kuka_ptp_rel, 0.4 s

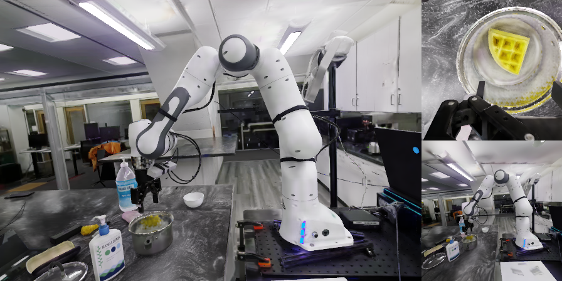R joints -7 19 0 -124 -1 144 11, 563 -63 158, 1 0 -100, 31 95 0, 79. Camera 198 729 516, 12 -98 -13, -99 -11 -8

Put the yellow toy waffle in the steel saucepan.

PTP_REL {A1 -0.07, A2 -0.20, A3 0.05, A4 0.08, A5 -0.01, A6 -0.29, A7 -0.01}
GRIP(78.9)
